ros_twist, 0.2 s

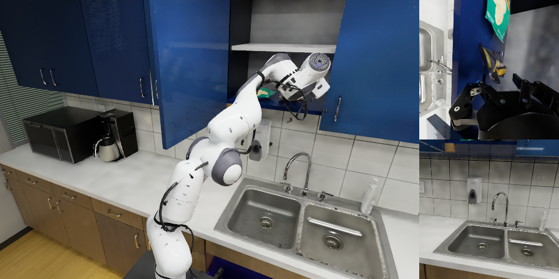R 692 -302 707, 86 20 -48, 46 12 88, 71. Camera -489 -381 962, 83 38 -41, 41 -91 0

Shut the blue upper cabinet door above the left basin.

twist: {linear: {x: -0.217, y: -0.007, z: 0.099}, angular: {x: 0.00, y: 0.00, z: 0.00}}
gripper: {position: 0.070}
